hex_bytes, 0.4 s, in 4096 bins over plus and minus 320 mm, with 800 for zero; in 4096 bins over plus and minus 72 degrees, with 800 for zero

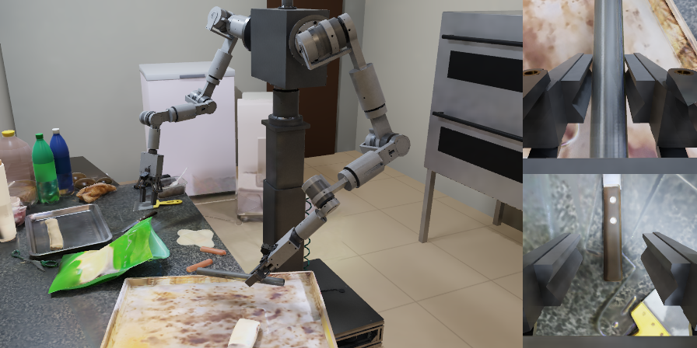R -480 815 1899, -12 97 -22, -87 0 49, 47. L -28 809 1289, -63 76 16, 24 0 97, 23. Base. Camera 890, 0 34 94, 100 0 0

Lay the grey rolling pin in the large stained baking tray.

7B07FE8677FE7278025937AD80A8538007FB7FDFFF800800800
